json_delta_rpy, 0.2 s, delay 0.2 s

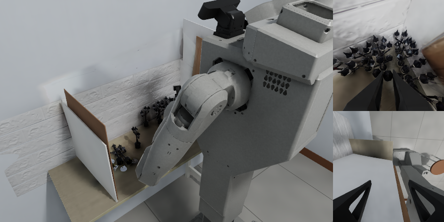R 273 -315 409, 0 2 -100, -100 1 0, 90. L 502 -143 141, 64 -38 -67, -51 -86 0, 22. Camera -420 715 965, 63 -53 -56, -65 -76 0

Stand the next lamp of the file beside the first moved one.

{"right": {"grip": 0.99}, "left": {"position": {"x": -2.4, "y": 0.2, "z": -0.7}, "grip": 0.08}}
